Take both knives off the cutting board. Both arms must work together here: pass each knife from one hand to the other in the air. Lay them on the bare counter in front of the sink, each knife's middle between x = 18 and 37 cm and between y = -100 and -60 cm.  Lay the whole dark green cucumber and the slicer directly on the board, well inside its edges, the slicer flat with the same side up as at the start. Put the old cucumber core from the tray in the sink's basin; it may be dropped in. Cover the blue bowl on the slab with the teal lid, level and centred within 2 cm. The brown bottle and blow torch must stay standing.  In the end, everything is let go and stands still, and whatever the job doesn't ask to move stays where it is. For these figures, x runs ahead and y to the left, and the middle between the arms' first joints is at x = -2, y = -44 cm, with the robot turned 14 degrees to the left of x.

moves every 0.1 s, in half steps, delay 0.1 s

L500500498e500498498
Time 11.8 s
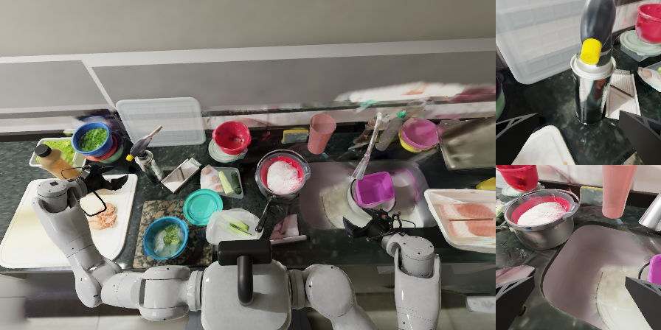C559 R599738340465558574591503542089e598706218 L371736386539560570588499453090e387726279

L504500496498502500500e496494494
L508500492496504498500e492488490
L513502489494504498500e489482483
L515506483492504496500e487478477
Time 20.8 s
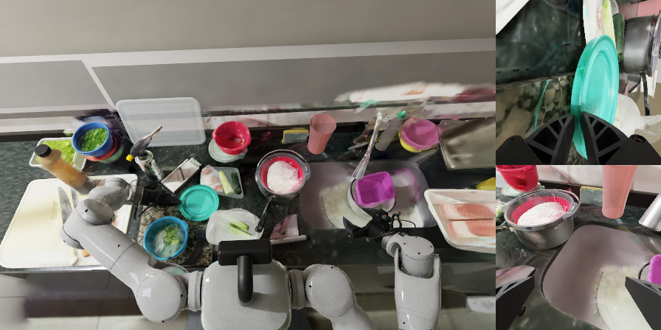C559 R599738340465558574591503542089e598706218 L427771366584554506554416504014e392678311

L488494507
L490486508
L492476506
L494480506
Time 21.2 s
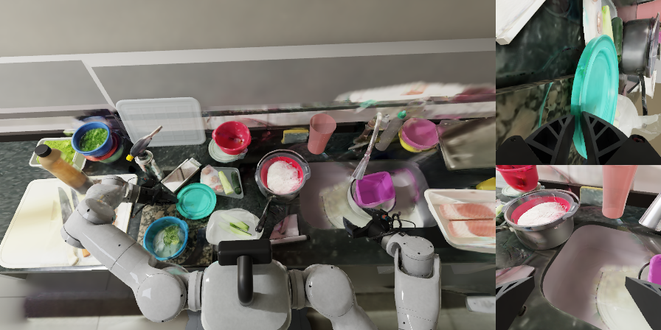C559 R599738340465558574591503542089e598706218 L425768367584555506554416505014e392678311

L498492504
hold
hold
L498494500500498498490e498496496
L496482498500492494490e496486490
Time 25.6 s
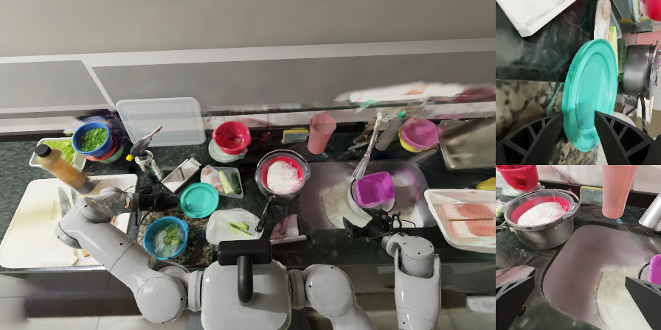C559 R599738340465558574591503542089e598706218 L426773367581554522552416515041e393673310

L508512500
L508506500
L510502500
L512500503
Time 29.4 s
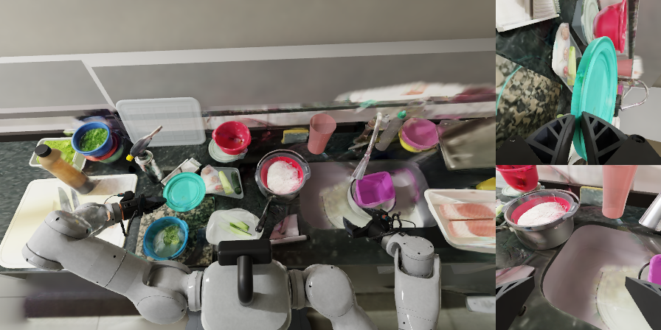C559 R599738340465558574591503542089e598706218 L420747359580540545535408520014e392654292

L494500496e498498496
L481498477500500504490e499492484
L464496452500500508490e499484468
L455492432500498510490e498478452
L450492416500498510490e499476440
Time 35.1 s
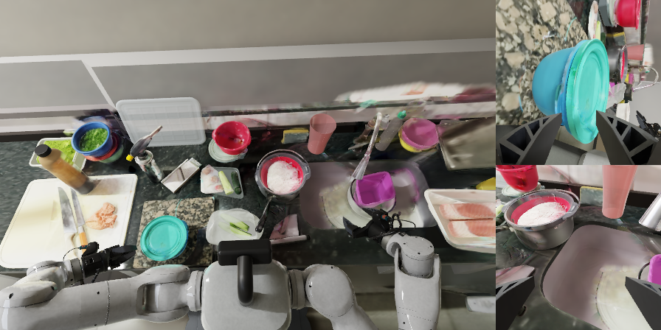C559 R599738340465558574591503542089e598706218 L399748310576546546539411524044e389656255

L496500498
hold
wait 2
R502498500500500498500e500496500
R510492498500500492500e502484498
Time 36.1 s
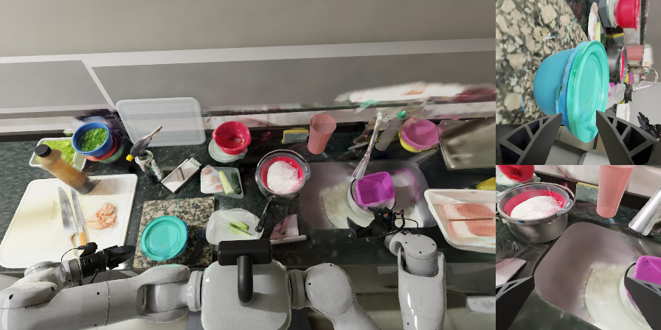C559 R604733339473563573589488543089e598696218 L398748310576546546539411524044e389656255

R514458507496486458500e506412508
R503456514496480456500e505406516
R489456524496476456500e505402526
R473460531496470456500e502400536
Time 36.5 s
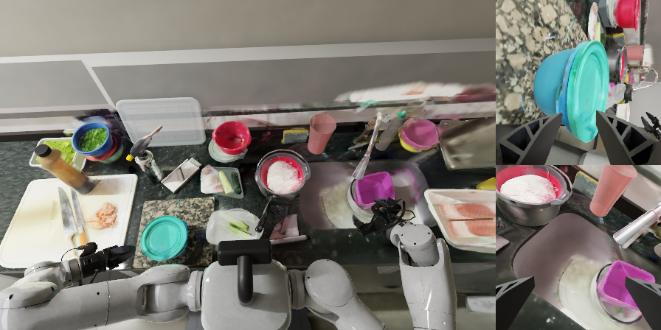C559 R606724342485571569576463554089e599678221 L398748310576546546539411524044e389656255

R452468536496464458500e502402546
R436480539494462462500e502408554
R422490539494458466500e501414562
R410502534493454472500e501424568
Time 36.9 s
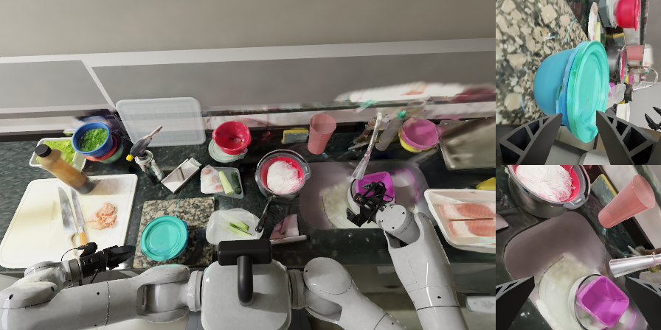C559 R594719350488577563546448572089e600659231 L398748310576546546539411524044e389656255

R405512528491454476500e501434570
R403520520491456482500e501444570
R405524512493460486500e499454566
R416526506492466490500e499464558
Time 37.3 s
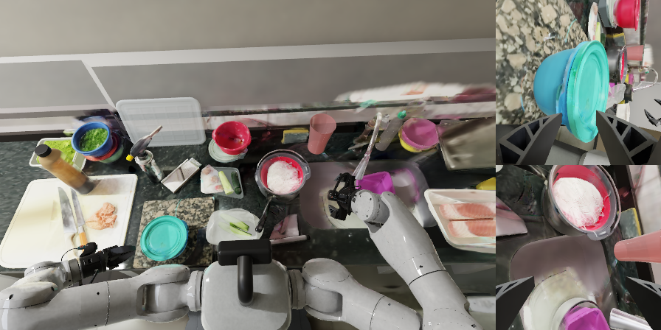C559 R575722354481582554514448584089e599648244 L398748310576546546539411524044e389656255

R428522501494470494500e500474550
R446518498496478498500e498484536
R468512497496488498500e499490522
R486504497e500496510
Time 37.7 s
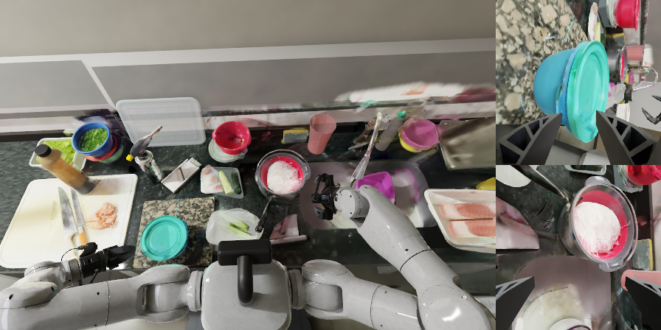C559 R564726354475584548499450587089e599643252 L398748310576546546539411524044e389656255

R496502500
hold
hold
hold
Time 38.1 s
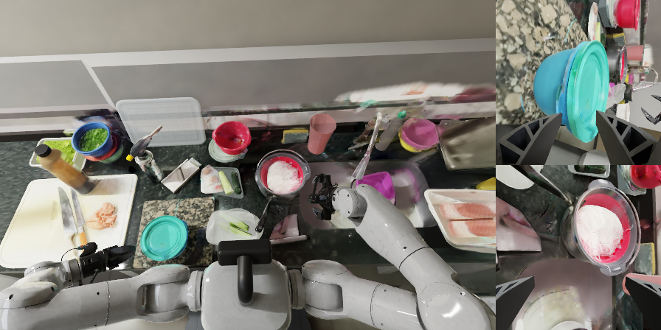C559 R563726354475585547498451587089e599642254 L398748310576546546539411524044e389656255

R502498504502498498500e498496502
R509492514503492488500e487484513
R515484531503486476500e475468529
R514478547506480466500e462456546
R502476556506470460500e451450562
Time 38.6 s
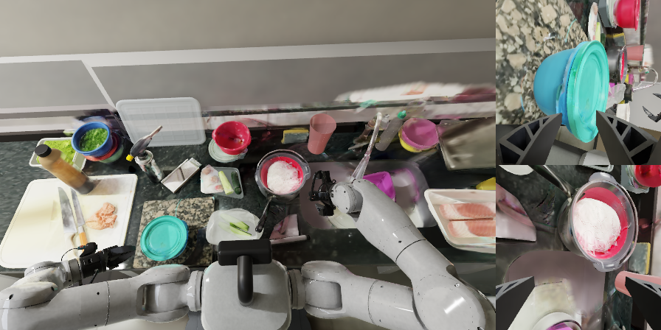C559 R565724360484586548483450585089e594637260 L398748310576546546539411524044e389656255

R479478565504460456500e440450579
R451486572502452456500e434454595
R419498570498444458500e427464607
R389516563496440460500e423476613
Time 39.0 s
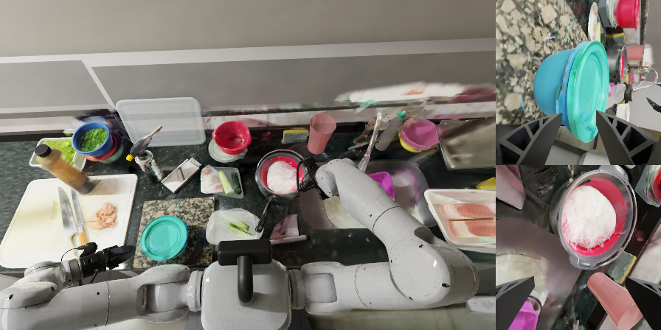C559 R556721374495589546442461571089e582629277 L398748310576546546539411524044e389656255

R368532550494438466500e425490613
R353546529491438476500e429504605
R355552512489444481500e436514593
R368550498491452488500e444518578
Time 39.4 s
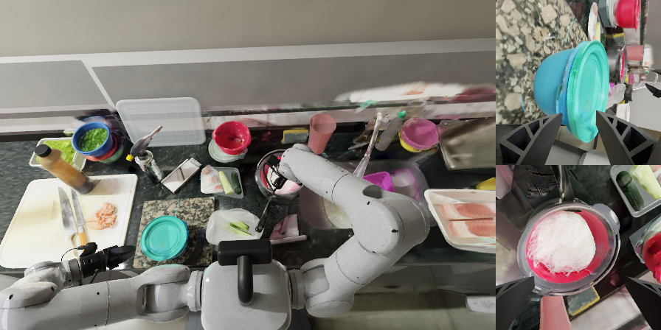C559 R529729381495592539411478540089e569628297 L398748310576546546539411524044e389656255

R396540491492464494500e457518556
R436526491494478498500e475512533
R474510495498490498500e489506514
R494502500
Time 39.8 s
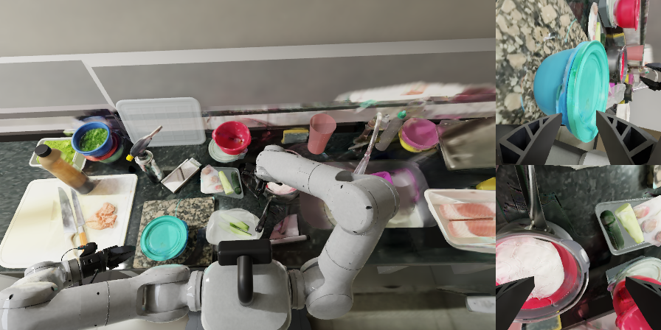C559 R514735379491594534405482524089e562630306 L398748310576546546539411524044e389656255

hold
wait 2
R494506510500496498500e490504510
R476524537504484490500e464516534
R449552566509468482500e431536565
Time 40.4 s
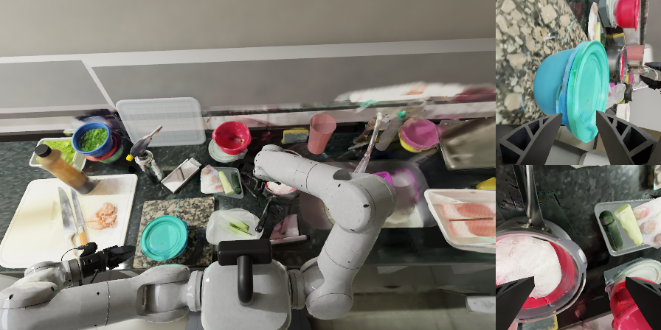C559 R513736383493593535403485519089e557634310 L398748310576546546539411524044e389656255

R415582574509454478500e404558584
R383606563507444478500e390580585
R362618538503440480500e389594575
R359616510501442484500e399598556
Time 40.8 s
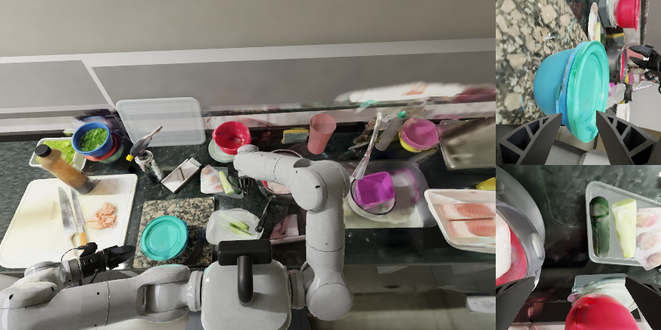C559 R491756396493592538402501480089e540646324 L398748310576546546539411524044e389656255

R376598488500452490500e420584534
R419564482498470496500e449554518
R464526490498488498500e478522505
R494504500
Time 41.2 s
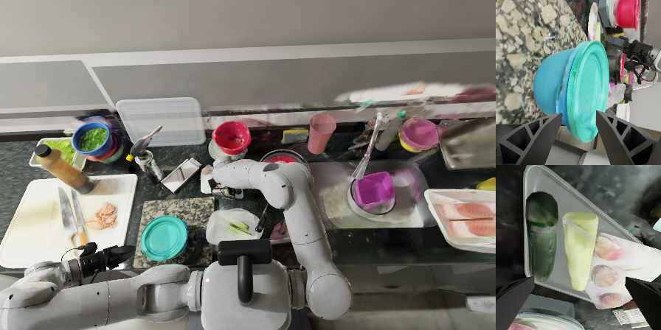C559 R473770394488593536409505458089e527658330 L398748310576546546539411524044e389656255

hold
hold
hold
R500510504500500500460
R500520508500500500460
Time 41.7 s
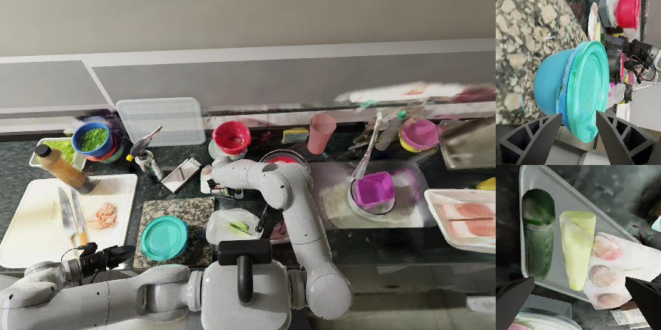C559 R474770395489593536410505458076e527660331 L398748310576546546539411524044e389656255

R499528512500500500466
R497528514500500500484e519536525
R497526512500502500494e523538527
R496526510
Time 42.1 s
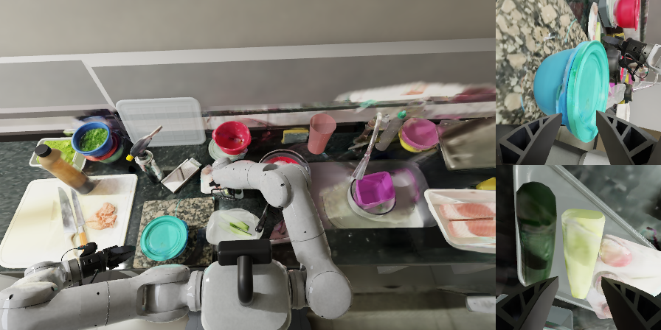C559 R474776397490593536409506458042e528665334 L398748310576546546539411524044e389656255

R496522508
R498522510
R498524510e507528512
R500516506e511524513
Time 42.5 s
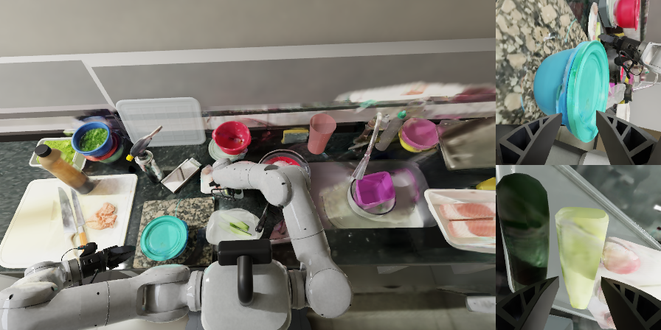C559 R473780399490593536409506458042e529670336 L398748310576546546539411524044e389656255

R498508502
R498504504
R500504502
R500504502
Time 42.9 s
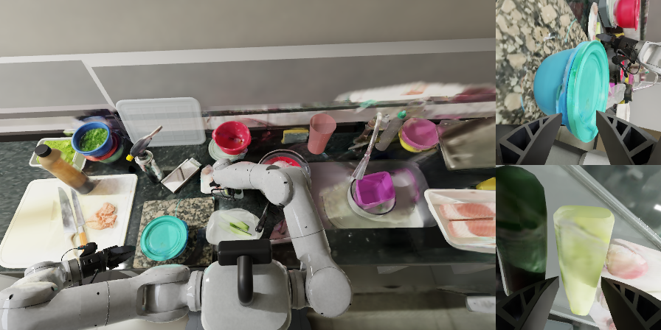C559 R473782400489593536409506458042e530673337 L398748310576546546539411524044e389656255

R500506502
R500504500500500500460
R498502500500500502460
R498500500500500502472
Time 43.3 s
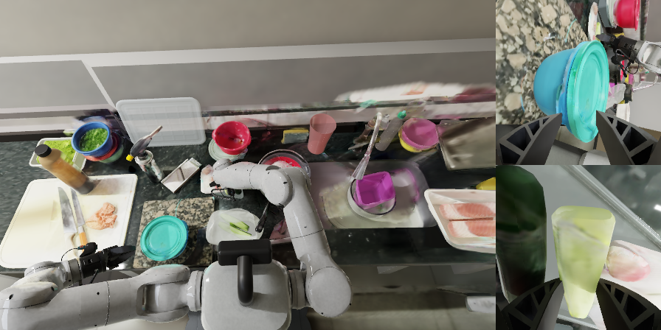C559 R473782400489593536409505458026e530673338 L398748310576546546539411524044e389656255

R500500500500500500475
R500500500500500500475
R500500500500500500475
R502490500
R502480498
R500472498
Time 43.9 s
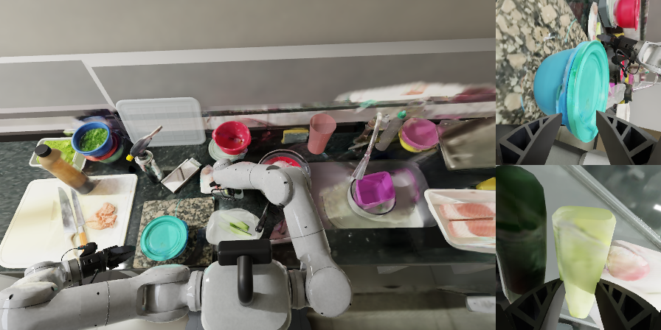C559 R473780400489593536409505458026e530672337 L398748310576546546539411524044e389656255

R500470496e518484501
R502470496e520484501
R500470496
R500478498
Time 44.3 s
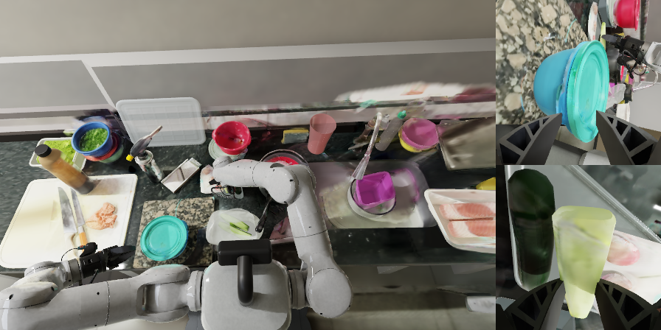C559 R473775399489593536409505458026e533669337 L398748310576546546539411524044e389656255

R500480498
R500478496
R500484498
R500494498
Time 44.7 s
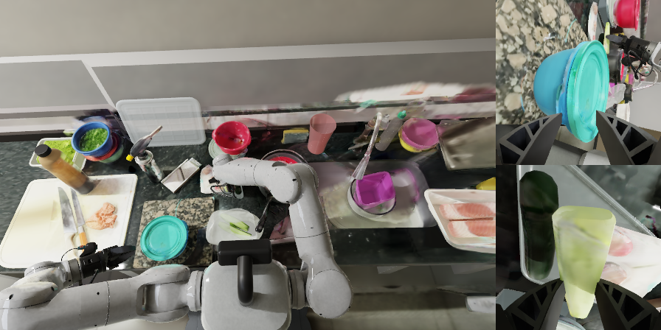C559 R473771399489593536409505458026e533666336 L398748310576546546539411524044e389656255

hold
hold
hold
R504492498500502500490e502492496
R520476493502508498490e505472488
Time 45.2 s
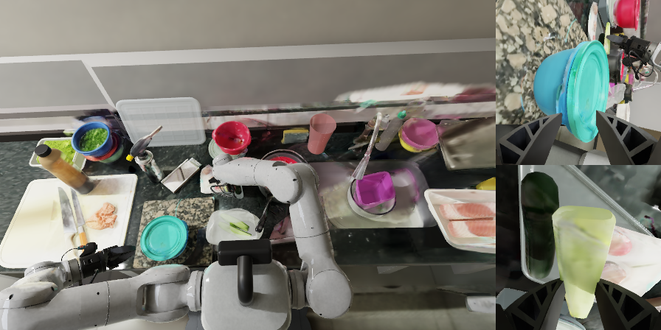C559 R474771398489593536409505459026e534663335 L398748310576546546539411524044e389656255

R545456488504516494490e509446474
R571440477506524492490e512424460
R598428466507532488490e517408443
R624424451507540484490e517402427
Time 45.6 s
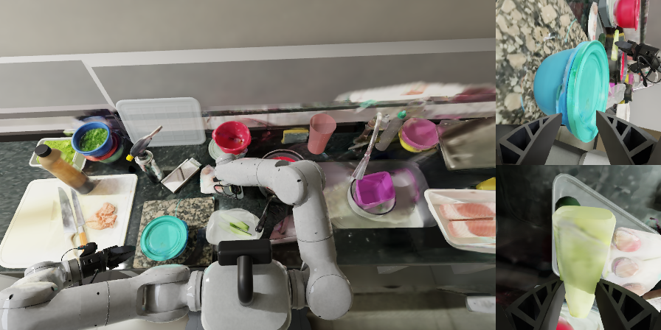C559 R487760393500592539404511476026e536651327 L398748310576546546539411524044e389656255

R643422438509546484490e520404413
R656424421509550482490e520410403
R658430411507552482490e521422399
R646442406507550484490e518438403
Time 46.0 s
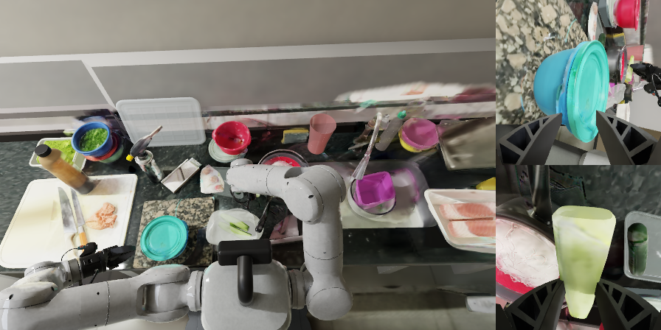C559 R517744377525588539403522513025e540634310 L398748310576546546539411524044e389656255

R628452412507544486490e516454413
R597466426504534490490e511470432
R558480455502522494490e508484458
R523492481500508496490e503494484
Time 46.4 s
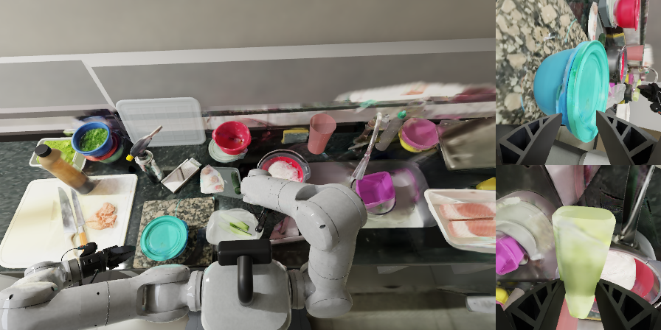C559 R537737362541585533412528537025e542626296 L398748310576546546539411524044e389656255

R506498496
hold
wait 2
R512506509502504502490e506502506
R541522528506510506490e523508527
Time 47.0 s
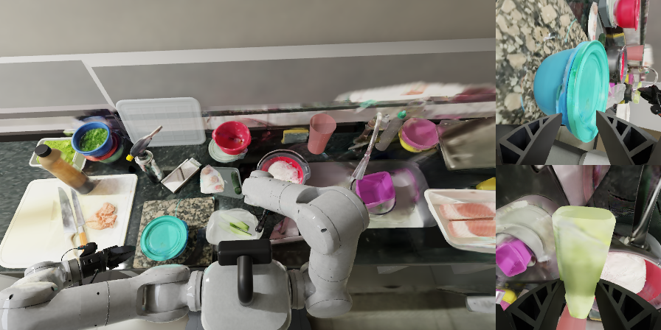C559 R539737362542584533412528539025e544626297 L398748310576546546539411524044e389656255

R584548544508516510490e544516552
R626574544508520510490e559526569
R655594527506522506490e567538575
R668604501502522502490e569546575
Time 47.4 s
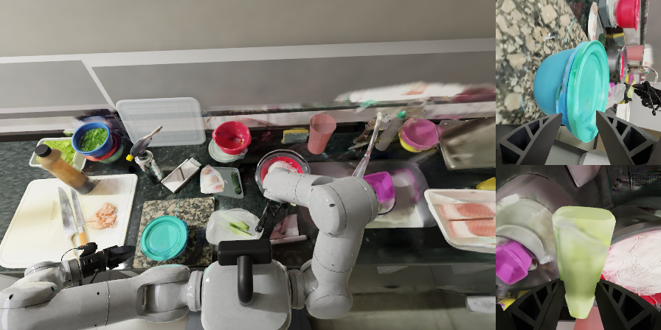C559 R561750372540584535416519550025e553631307 L398748310576546546539411524044e389656255

R659600477498518500490e563548563
R630584464498514498490e552542548
R584554468498510498490e533530529
R535524482e513512513
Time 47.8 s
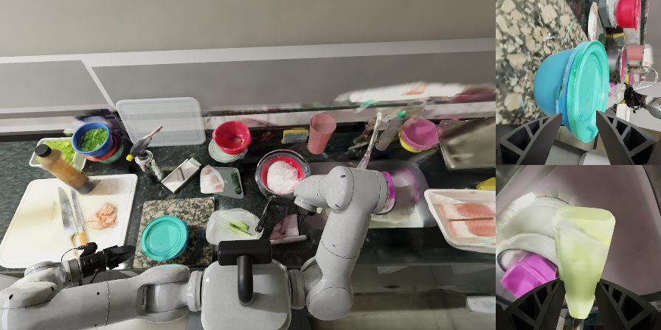C559 R587766368544584531421520558026e563638317 L398748310576546546539411524044e389656255

R508504496
hold
hold
hold
R500500500500498500539
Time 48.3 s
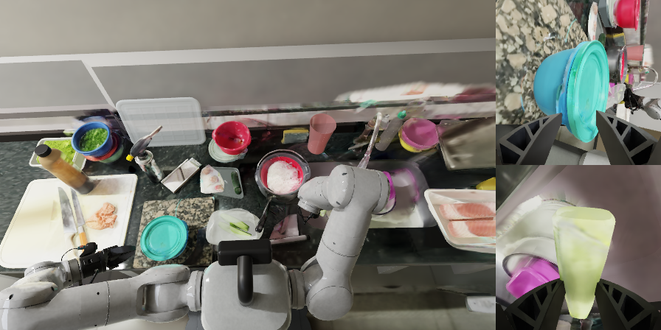C559 R588767367544584531421520558026e564639318 L398748310576546546539411524044e389656255

R500500500500498500539
R500500500500500500532
R500502500500500500512
hold
